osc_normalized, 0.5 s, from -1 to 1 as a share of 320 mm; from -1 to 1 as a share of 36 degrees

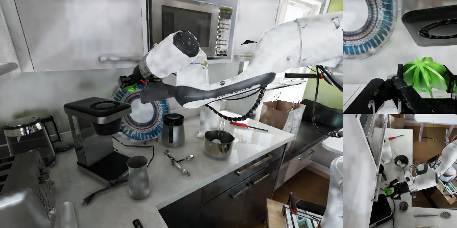R 765 8 431, 84 -32 -44, 36 93 1, 54. Camera 324 530 562, 40 -84 -36, -90 -43 1

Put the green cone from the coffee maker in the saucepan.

[-0.070, 0.016, 0.027, -0.005, 0.007, 0.003, 0.68]
